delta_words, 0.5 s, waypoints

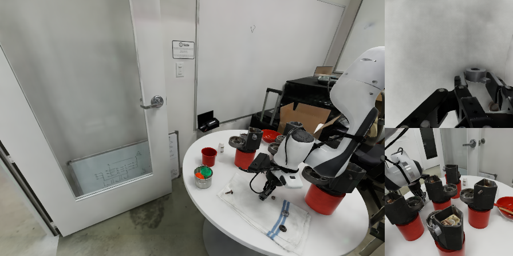R 334 589 481, -14 98 11, 65 1 76, 27. Camera 607, 1 46 89, 100 -2 0

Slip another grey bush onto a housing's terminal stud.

R right 8 up 35 near 2 tipright 1 close 27
